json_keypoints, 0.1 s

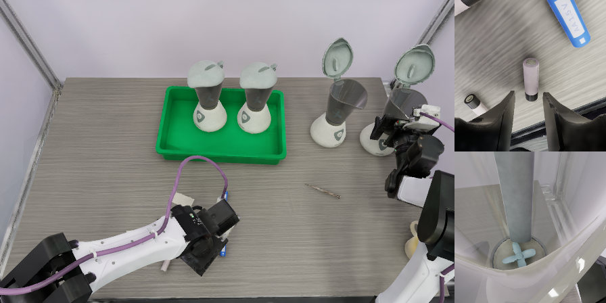R 526 -478 105, 98 -18 -5, -18 -98 0, 88. L 160 77 23, 7 -7 -99, -63 -78 1, 28. Camera -3 7 850, 50 -1 -86, -1 -100 1
{"right": {"points": [408.1, -457.2, 111.3, 535.6, -425.2, 105.4, 516.5, -531.7, 105.2]}, "left": {"points": [151.2, 85.7, 142.0, 144.7, 58.5, 22.8, 175.0, 96.2, 22.4]}}

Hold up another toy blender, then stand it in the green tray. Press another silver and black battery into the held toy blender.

{"right": {"points": [410.1, -451.6, 105.7, 537.7, -419.7, 96.4, 517.7, -527.2, 96.0]}, "left": {"points": [150.5, 84.3, 138.8, 144.3, 58.3, 19.3, 173.9, 96.1, 19.3]}}
